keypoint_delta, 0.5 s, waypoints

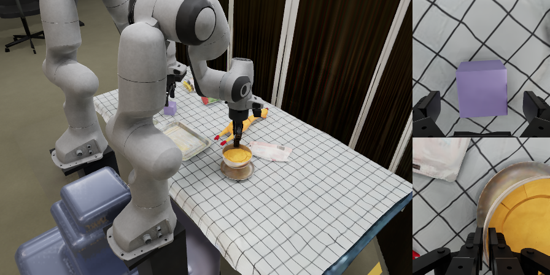R 123 776 962, -1 99 -16, -2 -16 -99, 5. L -175 792 1304, 0 100 -1, -26 -1 -97, 77. Camera 862, 0 62 79, 100 0 0

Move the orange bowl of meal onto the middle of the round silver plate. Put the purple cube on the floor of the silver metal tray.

R501501495502499494502501504 L496500500501500506500499497
